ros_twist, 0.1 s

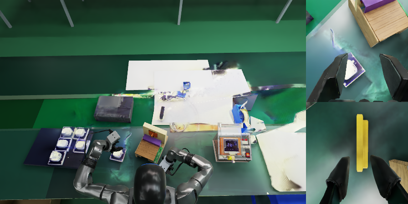R 177 -65 49, -40 30 -87, 61 79 0, 30. L 291 192 186, 33 -54 -77, -79 -60 8, 45. Camera -97 -6 1178, 57 0 -82, -1 -100 -1

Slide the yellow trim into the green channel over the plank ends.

right_twist: {linear: {x: -0.009, y: 0.005, z: -0.027}, angular: {x: 0.00, y: 0.00, z: 0.00}}
right_gripper: {position: 0.031}
left_twist: {linear: {x: 0.000, y: 0.000, z: 0.000}, angular: {x: 0.00, y: 0.00, z: 0.00}}
left_gripper: {position: 0.046}
